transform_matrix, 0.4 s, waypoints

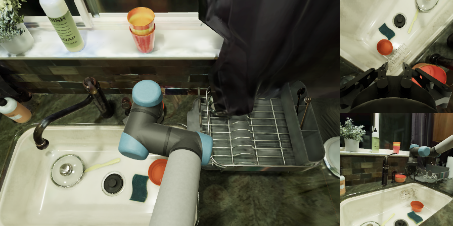R 653 -13 66, 0 0 -100, 77 64 0, 45. Camera 358 -74 823, 45 1 -89, 1 -100 -1
matrix: -0.642 0.767 0.001 0.653 0.767 0.642 -0.001 -0.013 -0.001 0.000 -1.000 0.066; gripper: 0.045

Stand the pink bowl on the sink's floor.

matrix: -0.437 0.900 0.001 0.772 0.900 0.437 -0.001 0.014 -0.001 0.000 -1.000 0.106
